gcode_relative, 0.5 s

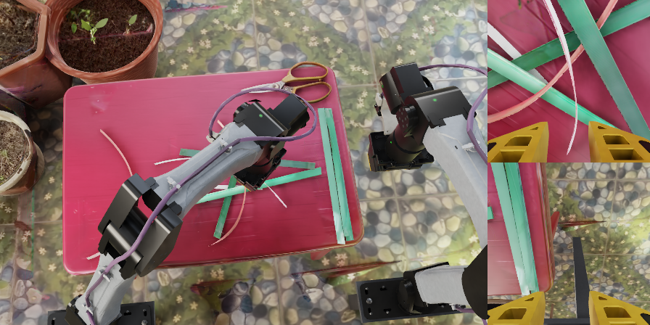R 248 -272 133, -1 0 -100, 0 -100 0, 26. L 270 -22 61, -2 2 -100, 71 -70 -2, 24. Camera 0 27 1013, 30 -3 -95, -9 -100 0

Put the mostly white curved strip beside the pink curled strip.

T1 G91 G1 X0.4 Y0.1 Z0.0 A0.0 B0.0 C0.0 S27.4
T2 G91 G1 X0.4 Y-1.0 Z-16.9 A0.1 B0.0 C1.9 S24.1
